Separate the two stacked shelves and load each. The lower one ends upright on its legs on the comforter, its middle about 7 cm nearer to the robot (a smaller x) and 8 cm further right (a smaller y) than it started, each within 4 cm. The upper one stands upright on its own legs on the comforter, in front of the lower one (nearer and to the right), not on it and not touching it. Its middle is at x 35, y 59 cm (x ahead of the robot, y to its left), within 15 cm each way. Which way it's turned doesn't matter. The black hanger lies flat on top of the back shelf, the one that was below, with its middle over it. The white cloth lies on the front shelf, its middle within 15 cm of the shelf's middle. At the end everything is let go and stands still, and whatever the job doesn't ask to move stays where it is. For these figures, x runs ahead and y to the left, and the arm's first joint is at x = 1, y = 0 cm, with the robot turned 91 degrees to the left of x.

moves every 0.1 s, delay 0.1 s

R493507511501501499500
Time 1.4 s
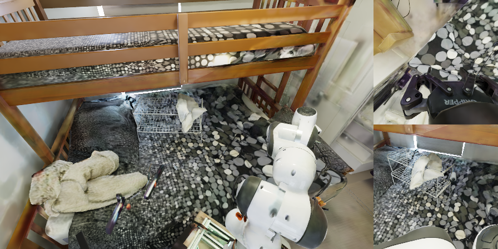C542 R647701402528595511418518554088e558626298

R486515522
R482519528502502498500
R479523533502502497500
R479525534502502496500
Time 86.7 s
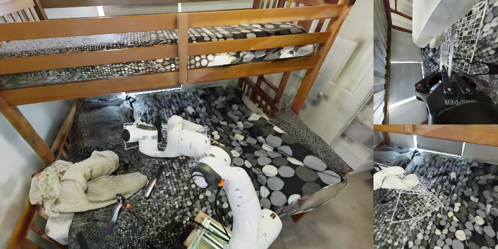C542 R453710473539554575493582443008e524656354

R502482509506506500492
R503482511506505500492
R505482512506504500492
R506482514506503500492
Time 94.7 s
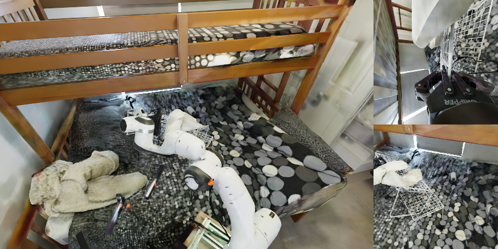C542 R456700484548550572479586454008e517668359

R511495494498502502492
R511495493498501502492
R510498493497501501492
R508501492497501501492
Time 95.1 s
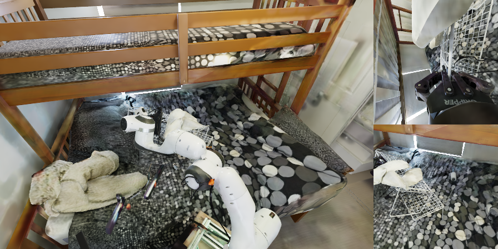C542 R457698484548550572476587456008e517667359

R507504492497500501492
R506505493496500501492
R506505493496500501492
R506504494496500501492
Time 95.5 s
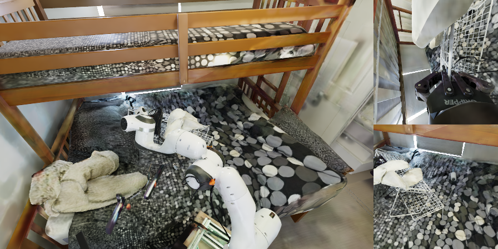C542 R458698484548550572476587456008e518666358

R505503495
R503501496
R501501497
hold
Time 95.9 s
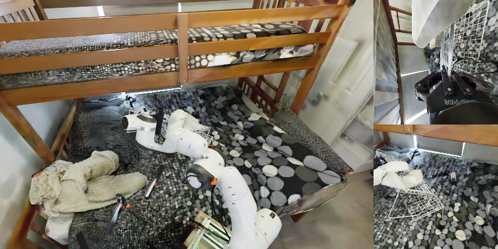C542 R459698482548552571475585454008e519664358

hold
R499501501
R499501502
hold
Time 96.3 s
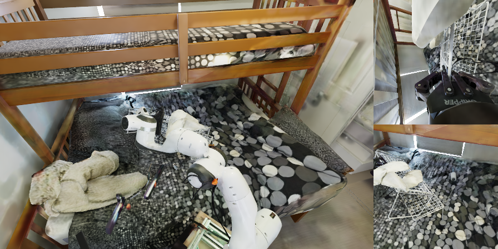C542 R459698482548552571475585454008e520663358

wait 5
R501498500
R502496500501500501492
R505492498502500503492
R508487496503500505492
R508485494503499505492
R507484493503498505492
R502488493503498504492
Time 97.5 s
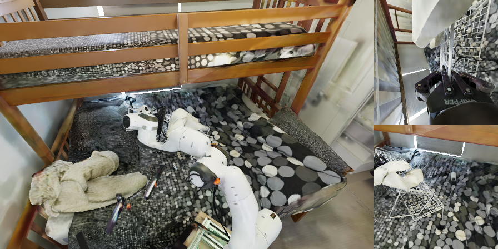C542 R460696483545553572472585455008e522661358

R498492495502497504492
R495500496501497502492
R493506497500497501492
R496507497
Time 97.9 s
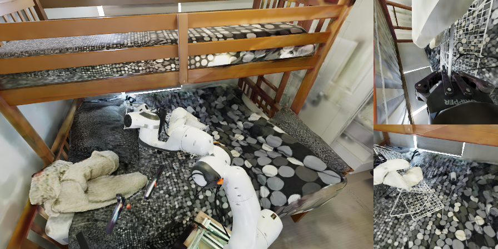C542 R459693483541553575471585456008e524658356

R498508497
R500509498
R500510498
R501508499
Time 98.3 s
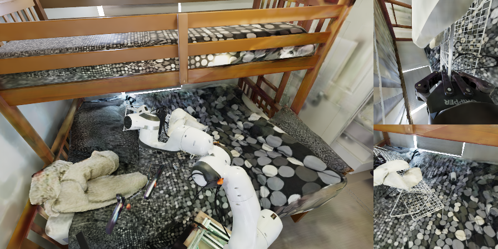C542 R457695482540553575471585455008e524658356

R501508499
R501508499
R501506499
R501504500
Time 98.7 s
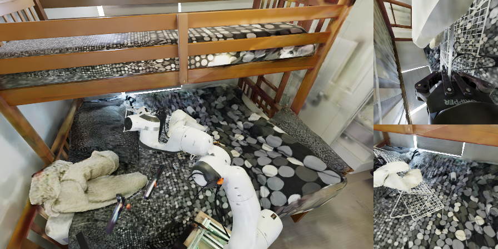C542 R457697482540554575471584455008e525658357

R501502500
R501502500
R501502500
R501502500
R501502500
R501502500
R501502500
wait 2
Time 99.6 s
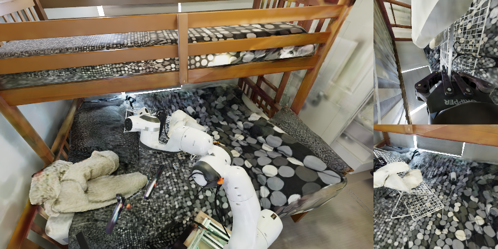C542 R458698482540553575471585455008e525658357

R500498498
R499498498
R499498498
R499499498
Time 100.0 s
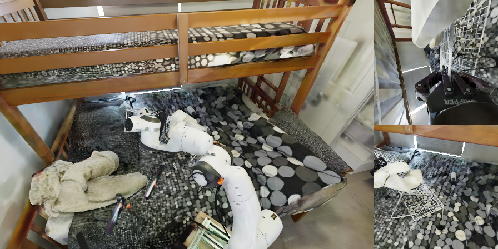C542 R458699482540553575471585456008e525657357

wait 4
R498500500
R498500501500499500492
R496500503500497500492
R494500506500496500492
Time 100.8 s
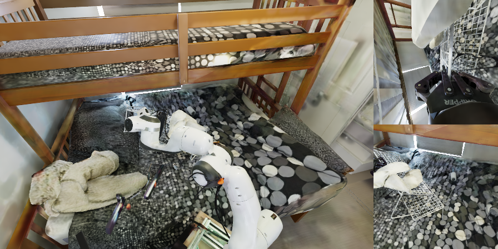C542 R458698482539553575471585456008e525657356

R493500509500494500492
R493500511500492500492
R493500514500491499492
R490498516500489499492
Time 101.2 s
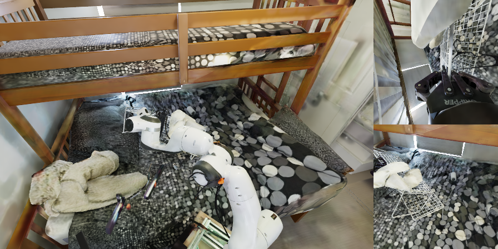C542 R456699483536553576472585455008e525657357

R489495518500488499492
R489493517501488499492
R489492515501490499492
R489491515502490499492
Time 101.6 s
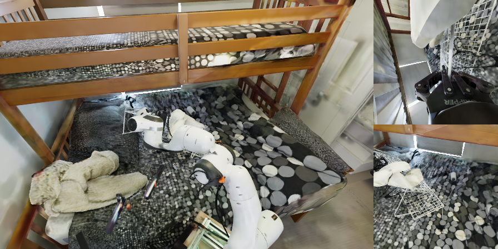C542 R455700485531554578475584452008e527657358

R490491515502490499492
R491491514502491498492
R492490514502491498492
R493490514502491498492
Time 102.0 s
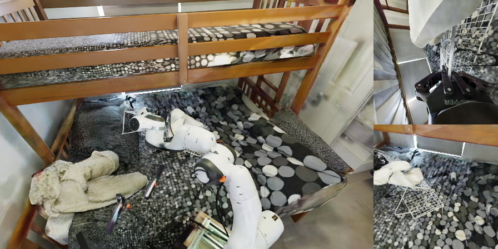C542 R453701487526555580476583450008e528657358

R493490514502491497492
R495490513502492497492
R496490512502494497492
R496490511503495497492
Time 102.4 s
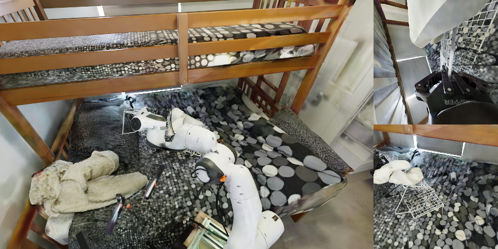C542 R452701488523555580478583449008e529657359

R497490510503495497492
R497490510503495497492
R497490510503495497492
R498491509502496498492
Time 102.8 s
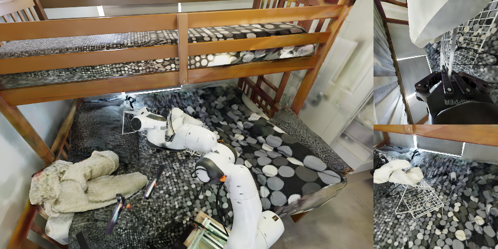C542 R451700489521554581479584449008e529657359

R501494507
R504498504
R503500501
hold
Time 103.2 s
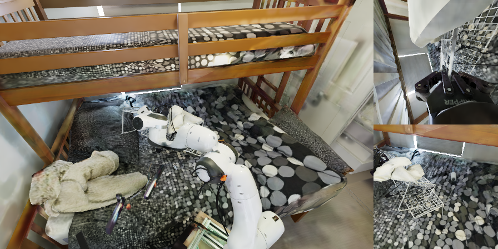C542 R451698491519552583482585450008e530657360

R500502499
R500502499
R501502499
R501502500
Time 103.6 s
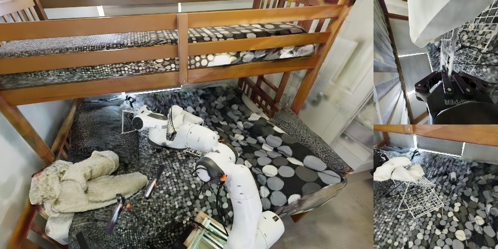C542 R451698491519552583483585450008e530657360

hold
hold
hold
hold
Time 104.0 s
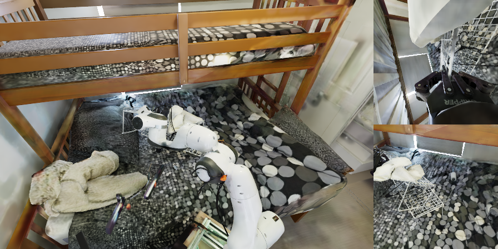C542 R451698491520553583482585450008e529657360

hold
hold
hold
hold
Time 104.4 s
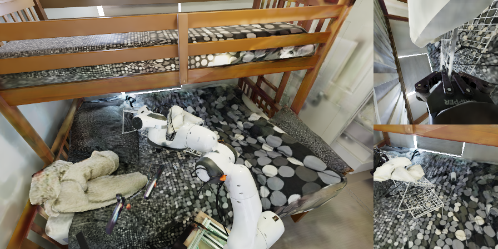C542 R451698491520553583482585450008e529657360

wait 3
R501495499
R502489499500500500492
R505484499503499498492
R507481499506499497492
R511484498510498496492
R515486498512498495492
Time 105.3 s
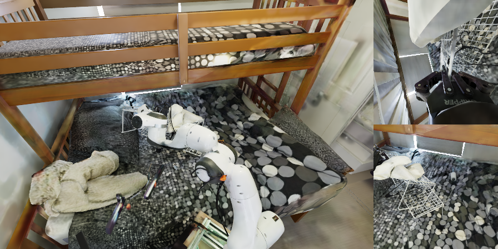C542 R451695492520551584483586451008e529657360

R514491497511498496492
R514495496511497497492
R514497495511497497492
R513498495511497498492
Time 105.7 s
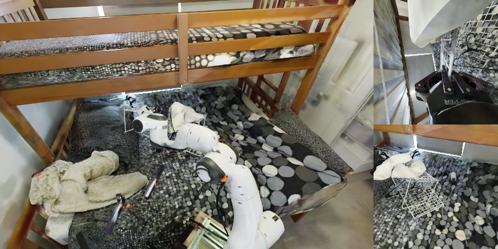C542 R453693493522543587488590458008e530655358

R514500494511497498492
R513500494511496498492
R511499493509496499492
R509498493506497500492
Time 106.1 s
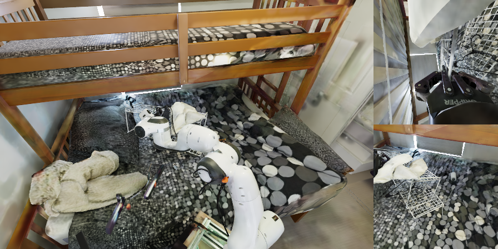C542 R455694493522535591491594466008e531653357

R507497493504497500492
R506495493503497501492
R505495494503497501492
R505496494503498501492
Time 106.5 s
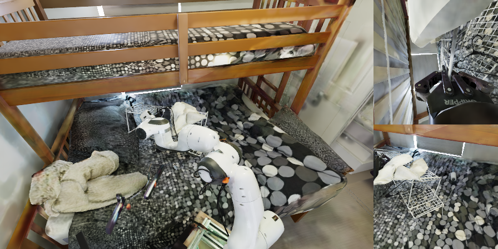C542 R456694493521534592492594467008e532652356

R505499494503498500492
R504504494
R502508495
R500508497
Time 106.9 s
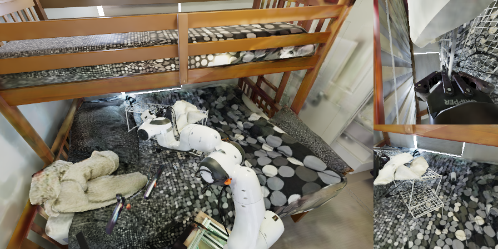C542 R458692492519531593492595470008e533650355

R499505499
R498501501
R498498502
R499498502
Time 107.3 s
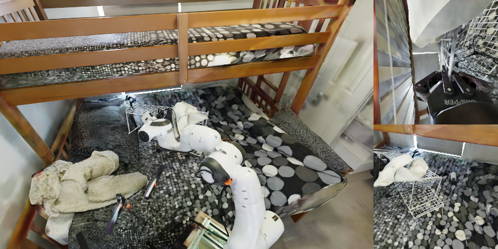C542 R458694491519531593493595470008e534649354

R499498502
R499498502
R499499502
R499499502
R499499502
R499500502
R499501502
R499501502
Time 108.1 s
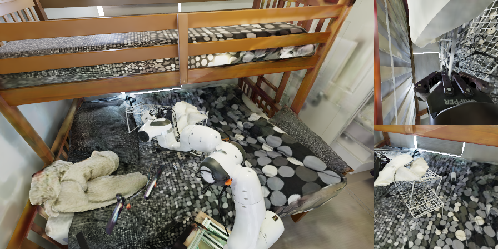C542 R458693491519531593492595470008e534649354

R499502501
R499502501
R506502502502500499492
R514502503504499498492
R525502504508498497492
R534503502510497497492
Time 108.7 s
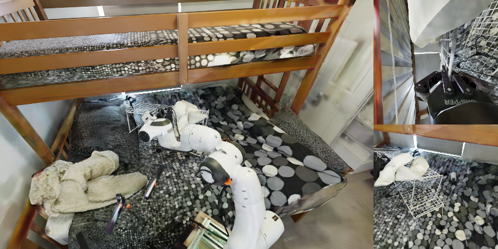C542 R459693492519528594494596473008e534649354

R544504498513496497492
R552503493514495497492
R544501489510496498492
R545501483509495498492
